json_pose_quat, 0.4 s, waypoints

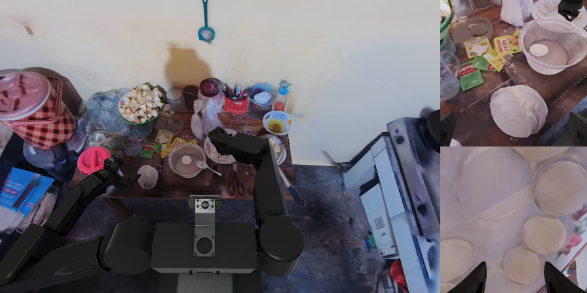R 545 -105 36, -1 -46 -89, 32 -84 44, 50. L 341 331 228, 66 -49 -57, -59 -80 0, 99. Camera -131 -30 1219, 51 -1 -86, 1 -100 1
{"right": {"position": [0.545, -0.105, 0.036], "rotation": [0.234, 0.958, 0.159, -0.043], "gripper": 0.050}, "left": {"position": [0.341, 0.331, 0.228], "rotation": [0.143, 0.842, -0.278, 0.439], "gripper": 0.099}}

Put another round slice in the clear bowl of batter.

{"right": {"position": [0.546, -0.115, 0.035], "rotation": [0.238, 0.959, 0.150, -0.041]}}
